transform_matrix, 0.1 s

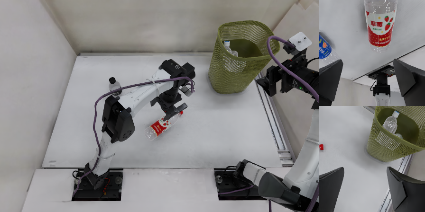R 269 -317 394, 83 36 -42, 49 -84 24, 72. L 270 36 145, 2 9 -100, -80 -60 -7, 86. Camera -110 41 852, 50 0 -87, -1 -100 0
right matrix: 0.269 0.487 0.831 0.269 0.404 -0.840 0.362 -0.317 0.874 0.238 -0.423 0.394; gripper: 0.072
left matrix: 0.603 -0.797 0.025 0.270 -0.796 -0.599 0.092 0.036 -0.058 -0.075 -0.995 0.145; gripper: 0.086

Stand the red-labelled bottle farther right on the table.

right gripper: 0.073
left matrix: 0.634 -0.772 -0.042 0.259 -0.769 -0.635 0.073 0.021 -0.083 -0.014 -0.996 0.132
